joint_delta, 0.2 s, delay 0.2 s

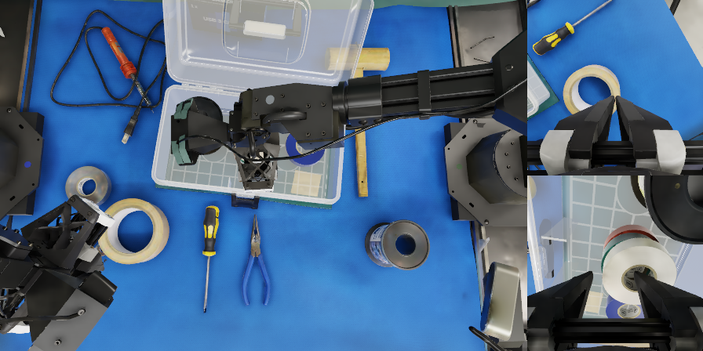R joints -1 27 -2 -1 65 -4, 16 -12 63, 0 -1 -100, 100 5 0, 44. L joints -33 -17 33 1 54 2, -171 199 175, -16 -25 -95, -82 57 -1, 0. Camera -136 3 669, 19 -5 -98, 1 -100 5

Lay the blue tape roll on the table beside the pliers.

R500497487500515500501
